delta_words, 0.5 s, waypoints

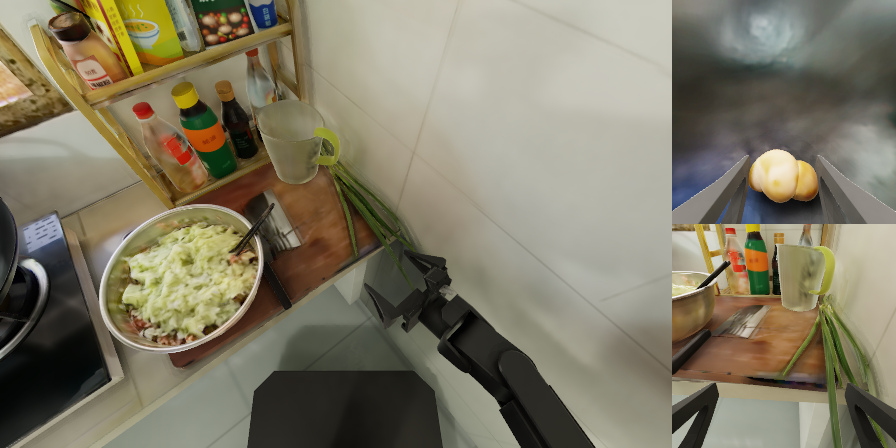R 96 511 198, -63 18 75, 77 1 64, 99. L -605 448 132, -34 70 63, 87 -1 49, 51. Base. Camera 613, 0 86 50, 100 0 0

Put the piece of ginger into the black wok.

R right 0 tipaway 0 close 1 L left 6 down 4 near 4 tipnear 1 ccw 1 open 17 B500500500
